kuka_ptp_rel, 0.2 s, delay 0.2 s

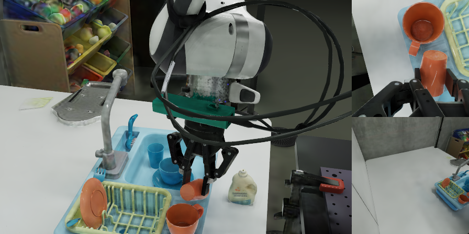R joints 32 21 -38 -147 69 146 41, 405 -27 149, 6 32 -95, 95 -30 -4, 38. Camera 322 537 640, 18 -84 -51, -98 -21 0

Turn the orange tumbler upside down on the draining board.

PTP_REL {A1 -5.92, A2 3.57, A3 0.64, A4 2.08, A5 2.13, A6 -10.05, A7 -5.84}
GRIP(0.0)
